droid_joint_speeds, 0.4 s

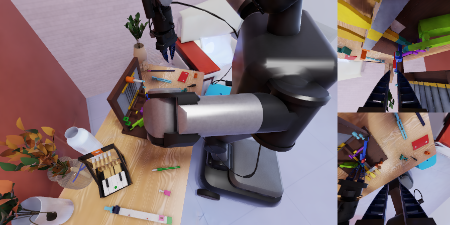R joints -112 -65 93 -90 -119 88 -10, 365 -190 334, -14 -4 -99, -53 -84 11, 26. L joints -94 41 -119 -101 172 -23 -21, 430 -40 134, 44 -57 -70, 79 61 0, 17. Camera 220 458 796, 13 -55 -83, -97 -22 -1

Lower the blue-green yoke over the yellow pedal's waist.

[0.00, 0.00, 0.00, 0.00, 0.00, 0.00, 0.00, 0.74, -0.02, 0.04, 0.00, -0.06, 0.00, -0.01, 0.00, 0.83]
